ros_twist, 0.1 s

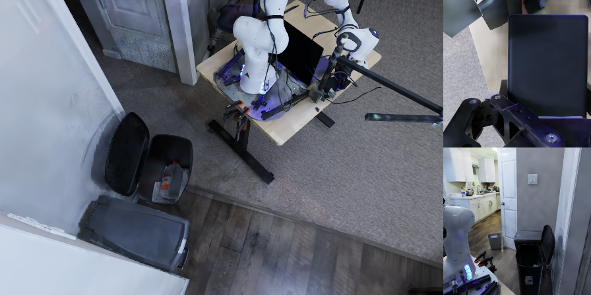R 281 331 20, -10 -33 -94, -95 30 0, 76. Camera 639 -798 1280, -34 30 -89, 67 74 0

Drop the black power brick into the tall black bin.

twist: {linear: {x: 0.005, y: 0.100, z: 0.178}, angular: {x: 0.00, y: 0.00, z: 0.00}}
gripper: {position: 0.036}
